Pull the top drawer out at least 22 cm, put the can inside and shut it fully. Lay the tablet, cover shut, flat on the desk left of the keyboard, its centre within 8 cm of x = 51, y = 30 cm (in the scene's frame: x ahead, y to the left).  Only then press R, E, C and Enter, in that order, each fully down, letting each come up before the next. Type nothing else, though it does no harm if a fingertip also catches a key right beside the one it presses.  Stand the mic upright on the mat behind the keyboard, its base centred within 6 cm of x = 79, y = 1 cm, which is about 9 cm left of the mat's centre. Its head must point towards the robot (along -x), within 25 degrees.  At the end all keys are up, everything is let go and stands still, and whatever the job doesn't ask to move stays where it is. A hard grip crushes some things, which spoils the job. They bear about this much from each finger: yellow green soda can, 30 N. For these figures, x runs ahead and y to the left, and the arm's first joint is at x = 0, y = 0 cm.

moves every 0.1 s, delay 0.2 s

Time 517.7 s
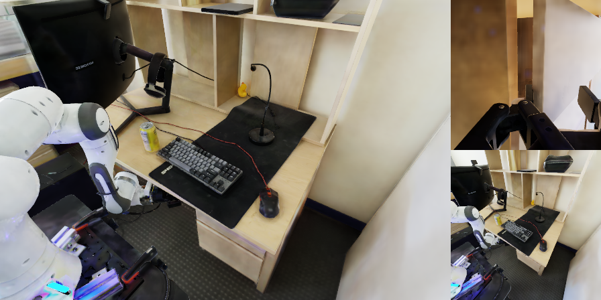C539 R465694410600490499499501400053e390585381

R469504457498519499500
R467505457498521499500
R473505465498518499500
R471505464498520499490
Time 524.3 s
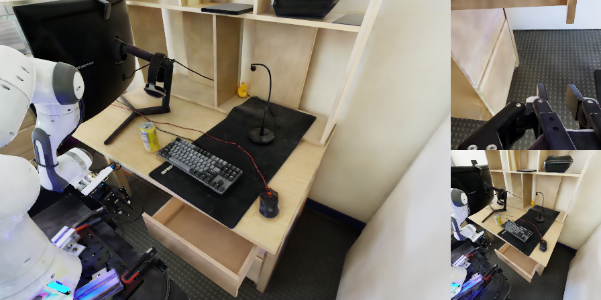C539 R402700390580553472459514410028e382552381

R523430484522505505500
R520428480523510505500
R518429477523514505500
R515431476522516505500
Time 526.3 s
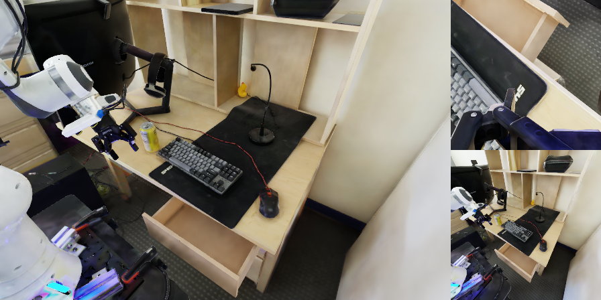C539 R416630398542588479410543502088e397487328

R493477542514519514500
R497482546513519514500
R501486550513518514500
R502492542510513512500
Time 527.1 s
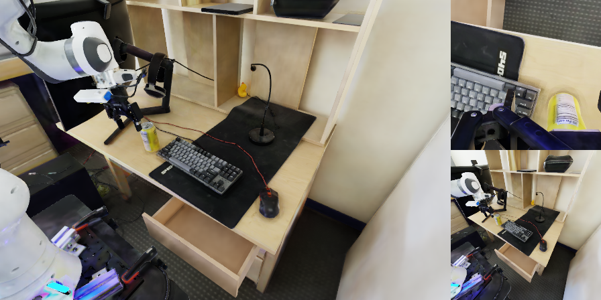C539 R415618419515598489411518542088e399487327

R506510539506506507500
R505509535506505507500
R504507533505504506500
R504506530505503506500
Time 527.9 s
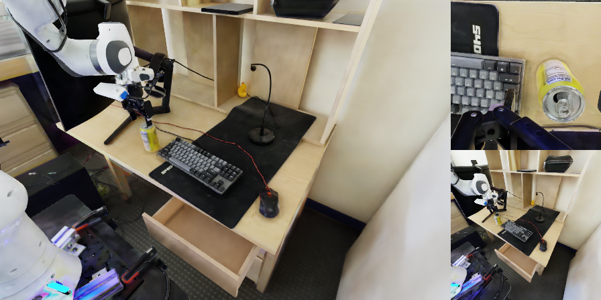C539 R419622435504600496416506554088e404492338

R501504519504502504500
R502504519504502504500
R501503516503501503500
R500503513503500503500
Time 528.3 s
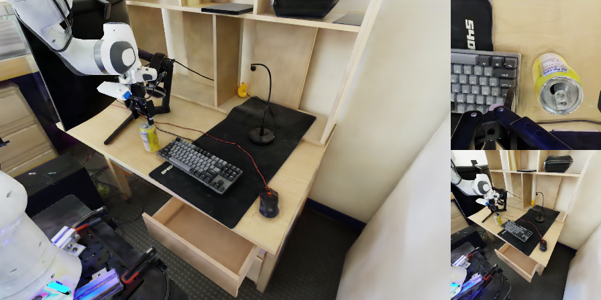C539 R420622439502600497417504556088e405493340

R499502511503500502500
R498502509503500502500
R498501509503500502500
R498501509503500502500
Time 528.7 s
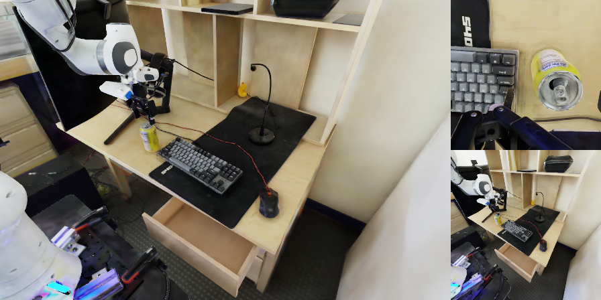C539 R421623440502600498418503557088e405493342

R499502507
R500502505
R500501503
hold
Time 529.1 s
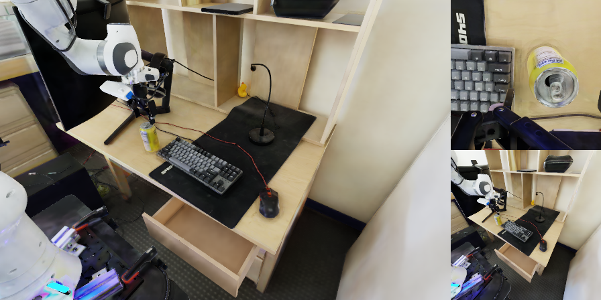C539 R420623442500600500418500557088e405494342

hold
hold
hold
hold
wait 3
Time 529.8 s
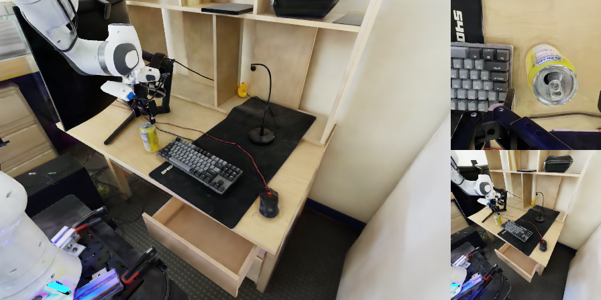C539 R420623442500600500418500557088e405494343

hold
R500507499
R500514500
R499523500
R499530500
R500534499
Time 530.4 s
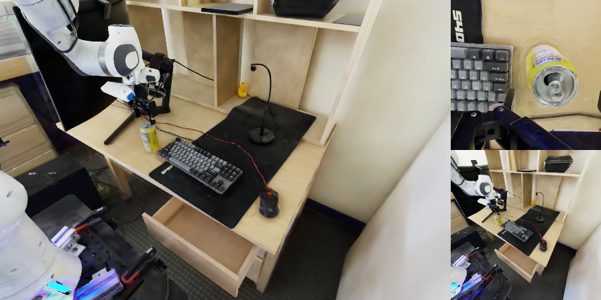C539 R420624442500600500418500557088e405494343

R500536499
R501530498
R501523498
R501513499
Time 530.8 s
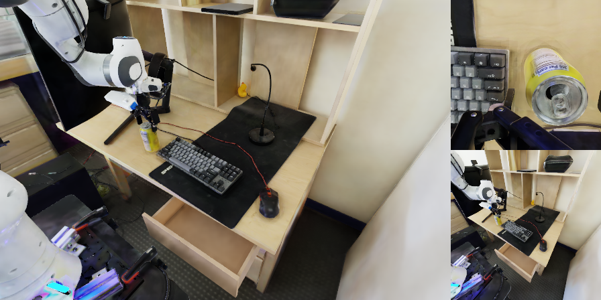C539 R420634443499600500418499557088e407498348

R501506499
R501501499500500498476
R501500499500500498476
R501500499500500498480
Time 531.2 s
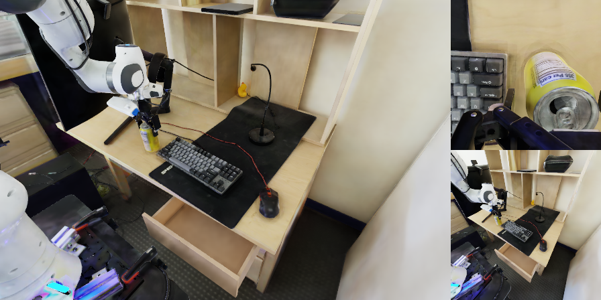C539 R420638443498600500418499557087e408500351

R502500499500500498490
R502500499
R502500498
R501500498
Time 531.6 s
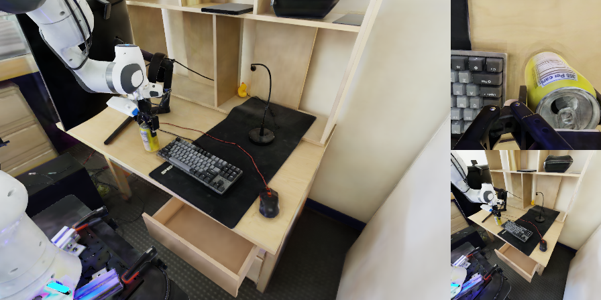C539 R420638443499600500417499556065e407500351

hold
hold
hold
hold
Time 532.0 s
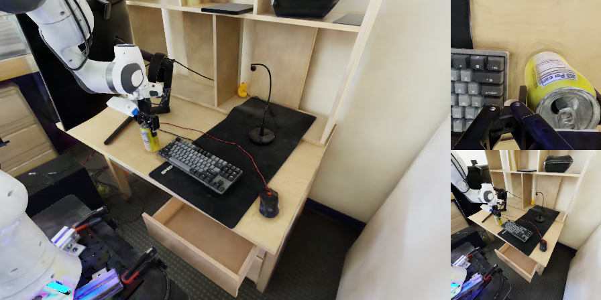C539 R420638443500600500418500557065e407500351

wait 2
R499493498
R499486498
R498471497
R497457495
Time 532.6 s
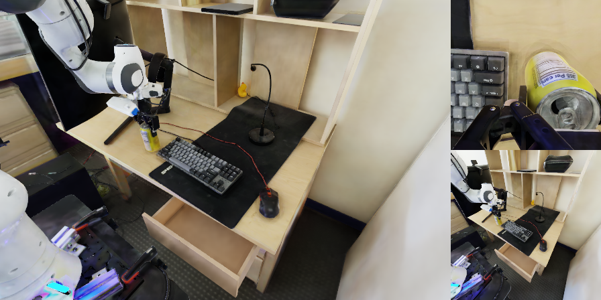C539 R420638443500600500418500557065e407500351

R496461494
R495471493
R494484493
R494493493498500502500
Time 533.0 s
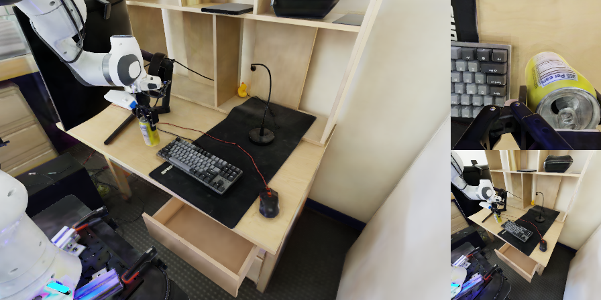C539 R421631443501600502418500557065e406497347

R494496494497500502500
R495496497498500502500
R497496499
R499496501
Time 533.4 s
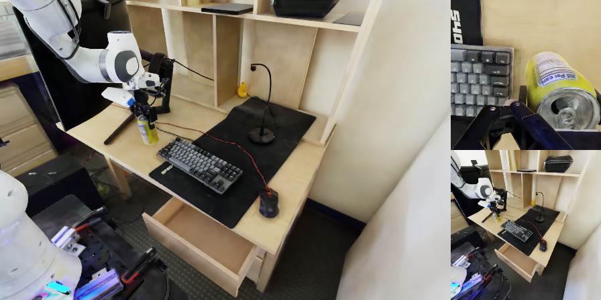C539 R420628442502600500417501556065e406495344

R500497502
R501499502
R501500502
R502500502
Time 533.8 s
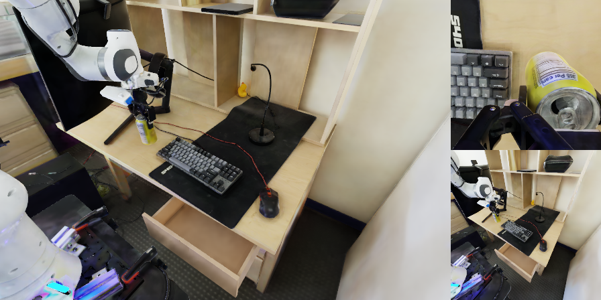C539 R419627441501600500418501557065e405495344

R501501502
R501501502
R500501502
R500501502
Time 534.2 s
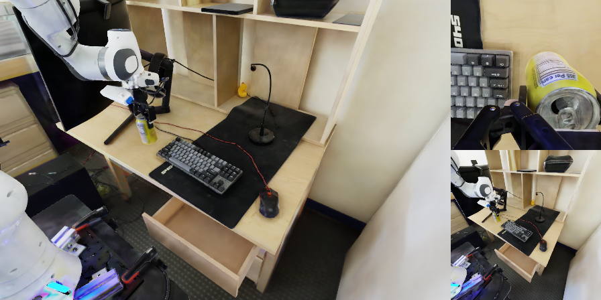C539 R420627441500600500418500557065e405495344

hold
R500502501
R500502501
R500502501
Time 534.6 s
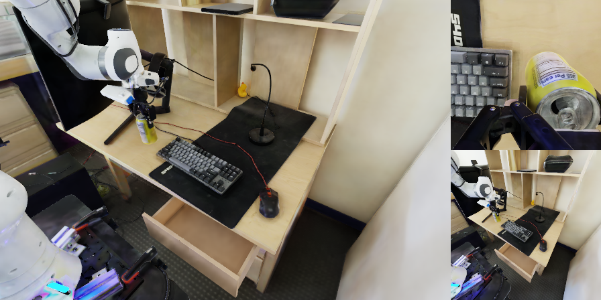C539 R420626441500600500418500557065e406495344

R503495488
R506487475
R508480463
R506480464
R510481457
R514484453
R518488448
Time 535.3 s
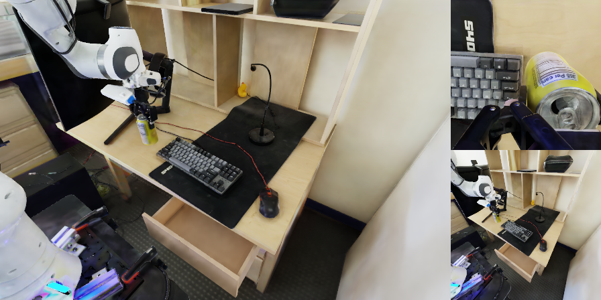C539 R422624436499600499418500557065e405492339

R515490457
R518493457
R520495457
R524497454
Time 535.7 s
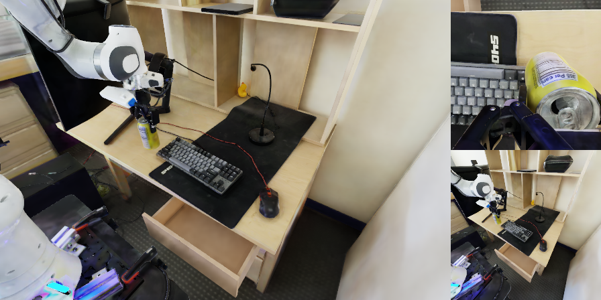C539 R427621426499600498417500557065e405489332

R520498464503500499500
R520498464504500499500
R521498463504500499500
R524499459504500498500
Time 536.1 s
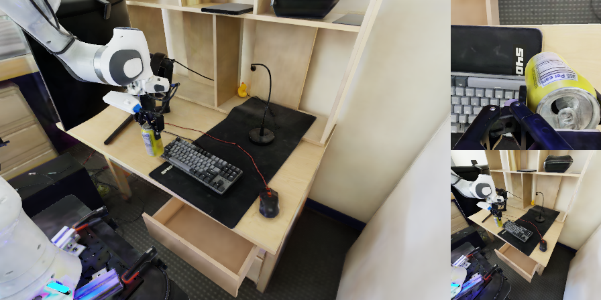C539 R434621414499600496417501556065e404486325

R520498467504500498500
R520498466504500498500
R521498464504500498500
R524499460504500498500
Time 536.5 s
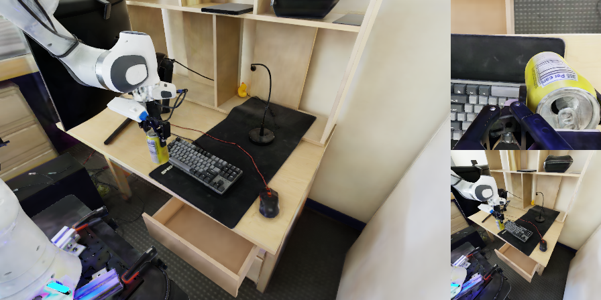C539 R441622405498600496417500556065e404485320

R519499467504500498500
R520498466504500497500
R521499465504500497500
R525499461504500497500
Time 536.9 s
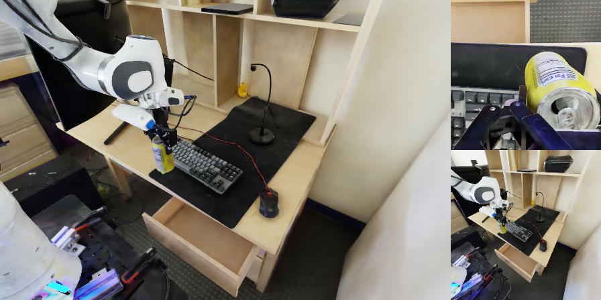C539 R448622395497600496417500556065e404484315

R520499468504500497500
R521499466503500496500
R522499465503499496500
R526500461503499496500
